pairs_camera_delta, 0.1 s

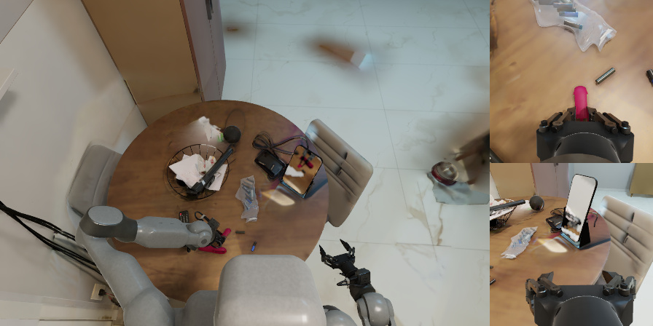R 343 322 1126, -19 -41 89, 97 -22 11, 89. L -102 343 1319, 26 23 94, 76 56 -34, 21. Camera 1325, -2 -50 -87

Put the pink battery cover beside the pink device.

L: position x=-1 y=-3 z=-4 rotation rx=+0.0 ry=+1.3 rz=+3.3 grip=-11
